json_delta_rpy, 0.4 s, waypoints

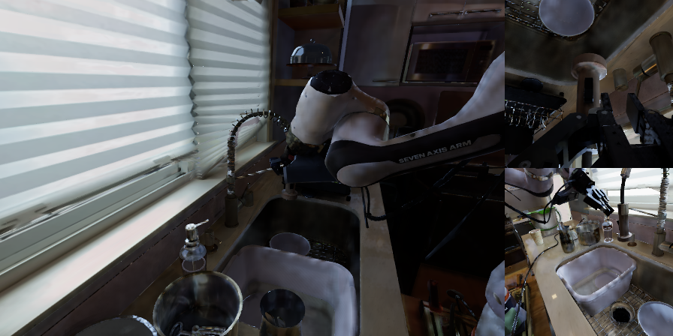R 510 -116 262, 35 -53 -77, 83 55 0, 22. Camera 311 525 529, 42 -84 -34, -89 -45 1

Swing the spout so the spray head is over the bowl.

{"arm": {"position": {"x": 1.3, "y": -19.8, "z": 1.3}, "rotation": {"roll": -3.8, "pitch": -1.9, "yaw": 1.9}, "grip": 0.26}}
